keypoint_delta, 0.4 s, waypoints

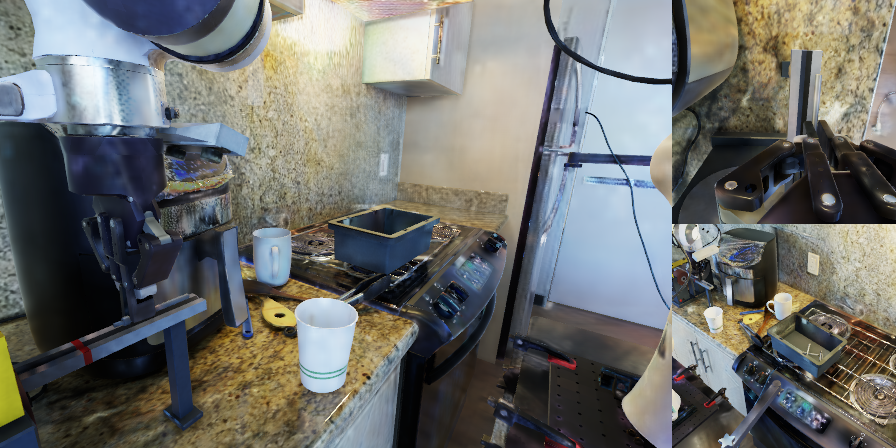R -193 168 296, 1 100 0, 84 -1 -54, 5. Camera 319, 1 25 97, 100 -3 0

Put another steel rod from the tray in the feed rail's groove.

R483502494505499499496499503
